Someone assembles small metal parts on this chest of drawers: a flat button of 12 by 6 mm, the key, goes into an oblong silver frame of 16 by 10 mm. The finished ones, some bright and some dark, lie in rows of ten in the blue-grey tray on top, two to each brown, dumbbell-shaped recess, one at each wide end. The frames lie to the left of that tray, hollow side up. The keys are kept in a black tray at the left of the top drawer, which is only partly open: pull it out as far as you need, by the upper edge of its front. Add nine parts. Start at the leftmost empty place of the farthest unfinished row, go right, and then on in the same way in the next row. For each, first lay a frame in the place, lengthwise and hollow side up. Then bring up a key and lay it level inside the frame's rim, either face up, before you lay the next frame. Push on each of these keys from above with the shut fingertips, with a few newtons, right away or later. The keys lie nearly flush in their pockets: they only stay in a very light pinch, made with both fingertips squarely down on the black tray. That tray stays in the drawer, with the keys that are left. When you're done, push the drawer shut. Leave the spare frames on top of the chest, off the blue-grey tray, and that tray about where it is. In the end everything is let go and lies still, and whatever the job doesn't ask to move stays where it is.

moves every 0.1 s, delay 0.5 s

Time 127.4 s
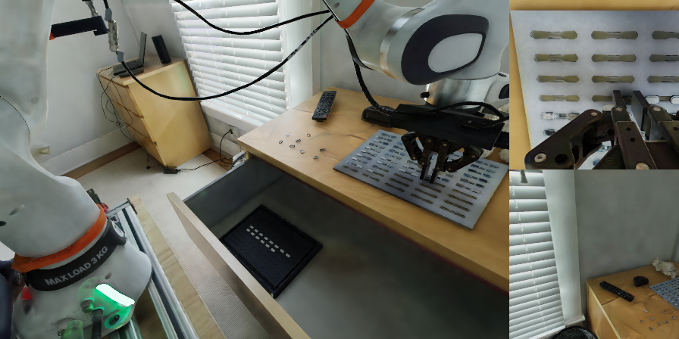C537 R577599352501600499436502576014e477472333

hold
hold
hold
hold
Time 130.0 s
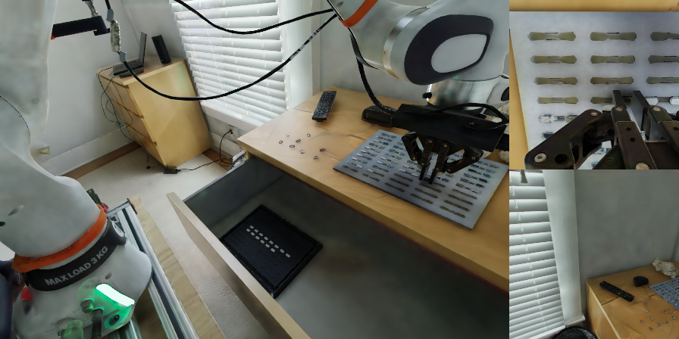C537 R577600352500600500435500576014e477472333

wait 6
R500500500500500500514
R500500500500500500509
R500500500500500500509
hold
R500494500
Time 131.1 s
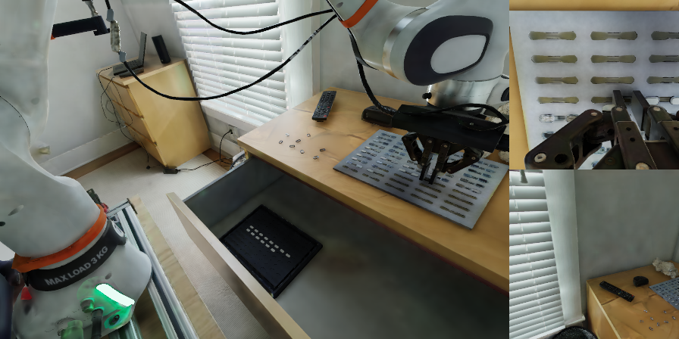C537 R577600352500600500435500576014e477472333

R500488500
R499475500
R499465499
R497464498
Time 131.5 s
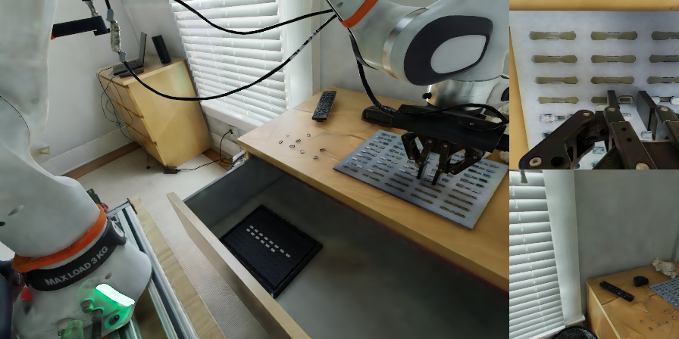C537 R577600352500600500435500576023e477472333

R493467497
R492478496499500503500
R491488496498499503500
R492496496498499503500
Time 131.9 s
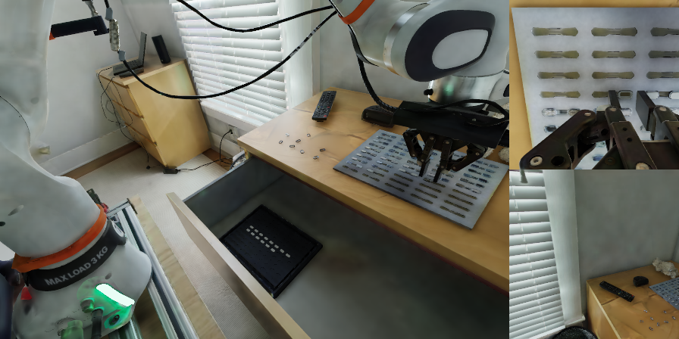C537 R579596352502600501435501576023e476471332

R493499496498499503500
R493499496498500503500
R494498496498500503500
R496498497
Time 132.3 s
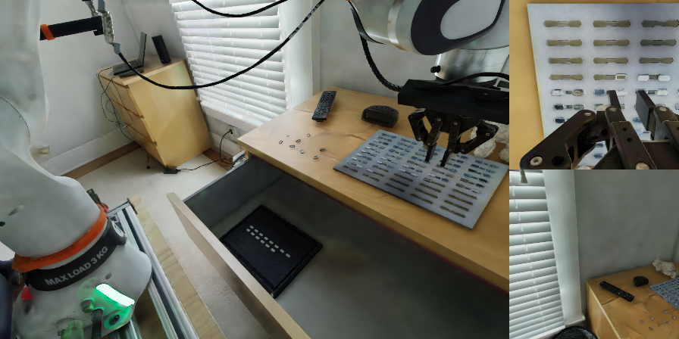C537 R579588353503600502436500576023e474468332

R498497497
R500497499
R501498500
hold
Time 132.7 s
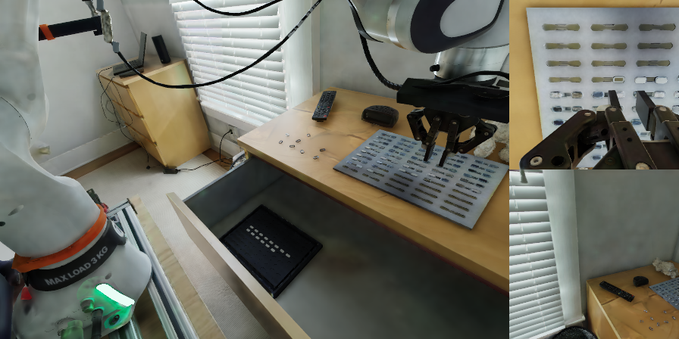C537 R578588352501600501435500576023e473467331

hold
R502501501
R502501501
R502501501
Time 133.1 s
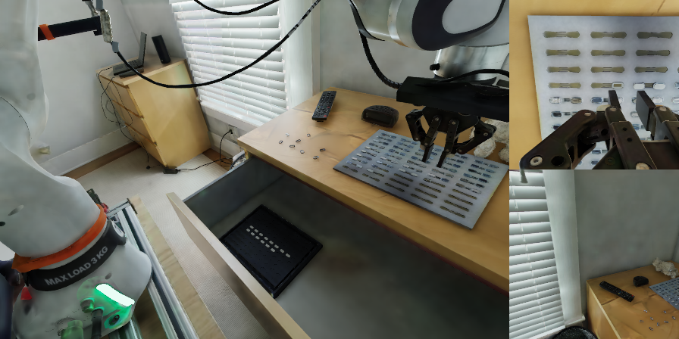C537 R577588351500600500435499576023e473467331

R502501501
R502501501
hold
R501501500
R501502500
R501502500
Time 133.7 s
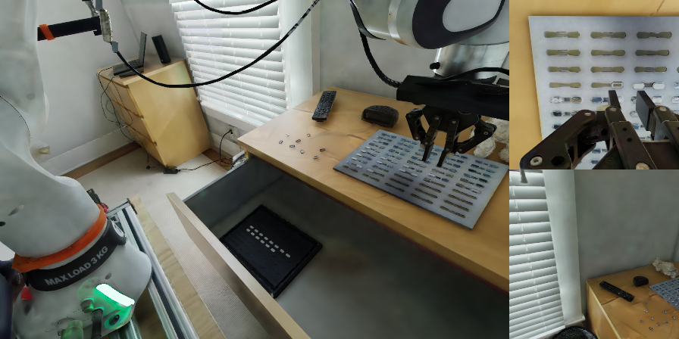C537 R577587351500600500435500576023e473467331

R501502500
R501502500
hold
hold
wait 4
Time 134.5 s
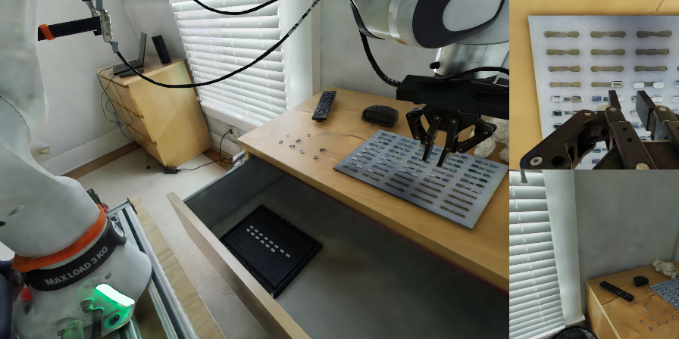C537 R577587352499600500435500576023e473467332

R494500500500500500494
R488500500500499500494
R474500501
R460500501
R449498501
R443495500
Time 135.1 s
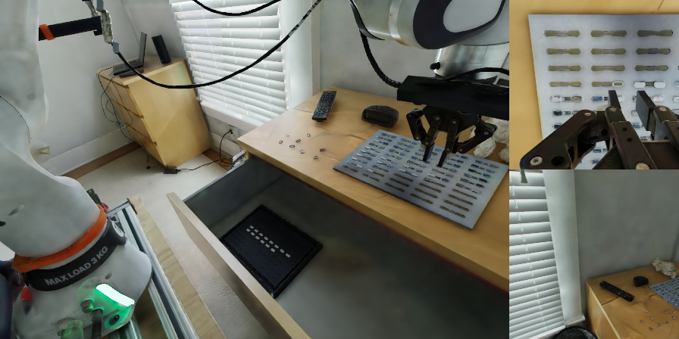C537 R577588352500600500435500576022e473467332

R441493499501500497500
R439492498502500497500
R437492498502500497500
R436493498501499497500
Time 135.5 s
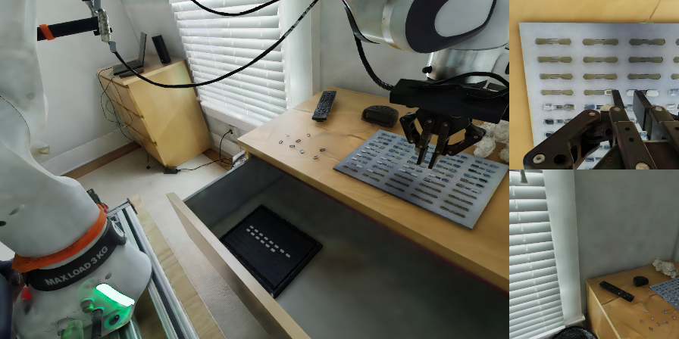C537 R571590352497600499435499576017e471465332

R451493498501499497500
R451493499501499496500
R450494499502500496500
R444495499502500497500
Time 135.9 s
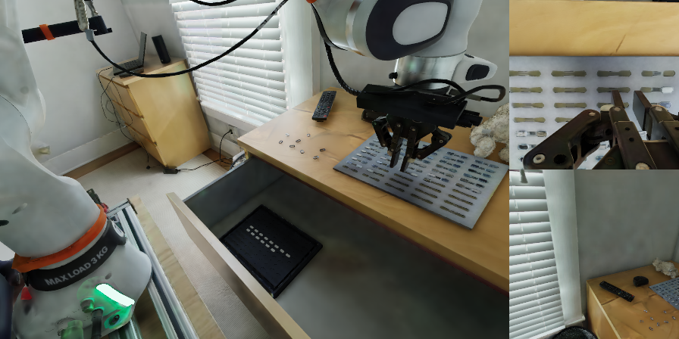C537 R557590353497600499435499576017e464458331

R454494499502500497500
R453493499502499497500
R451493500502499496500
R445494500502499496500
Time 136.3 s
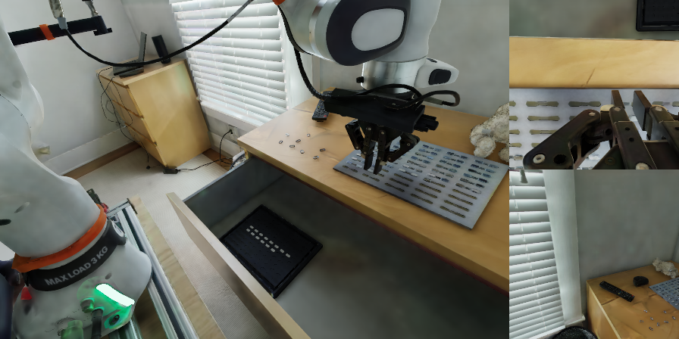C537 R545589353498600499434499575017e456452330

R455494501502499496500
R453494501502499496500
R451494501502500496500
R445495501502500497500
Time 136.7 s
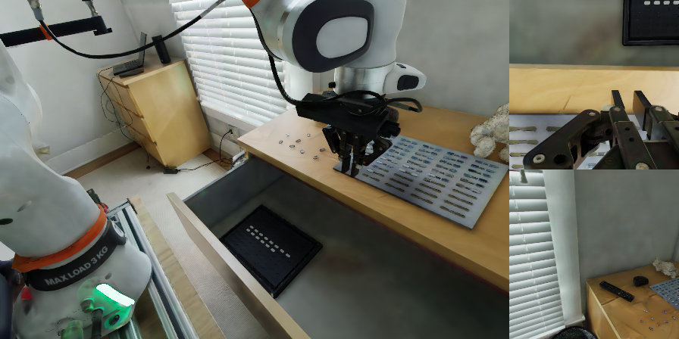C537 R535590353497600499434499575017e450449328

R455495500502500497500
R455499500502499496500
R454503500502499496500
R449508501502499496500
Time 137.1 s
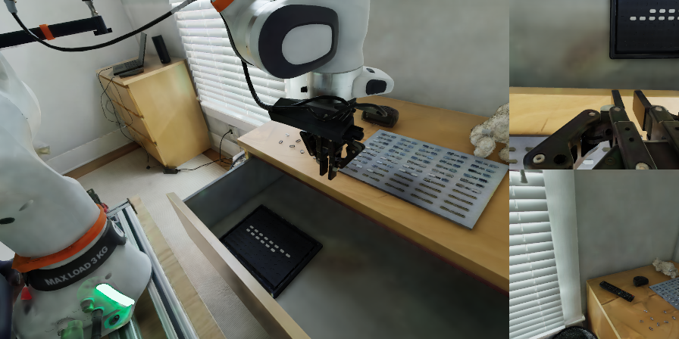C537 R522590354498600499434500575017e443445326

R459506501502499496500
R462513501502499496500
R465520500502499496500
R463527500502499497500
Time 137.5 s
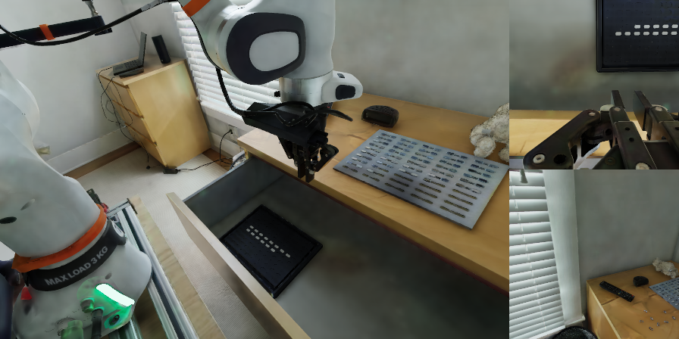C537 R511591354498600499434500575017e437443324

R467537501502499497500
R473544502
R479549502
R485537502
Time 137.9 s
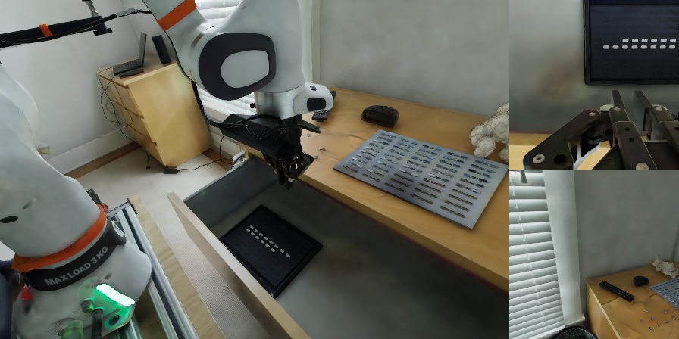C537 R501594355498600499433500574017e435442323

R488539502
R491540503
R493545505
R495536505
